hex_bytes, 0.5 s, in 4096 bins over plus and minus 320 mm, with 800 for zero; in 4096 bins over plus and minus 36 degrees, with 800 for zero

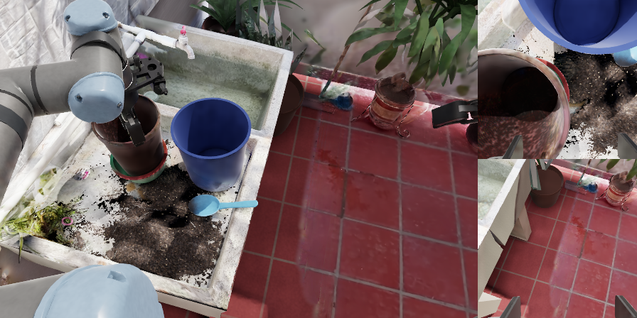R 391 464 405, 0 88 48, 100 -3 5, 87. L -249 624 515, -5 100 8, 48 9 -87, 88. Camera 884, 0 82 57, 100 0 0

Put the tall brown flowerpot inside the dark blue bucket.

8008008008008008000008037FB86E80080080074E
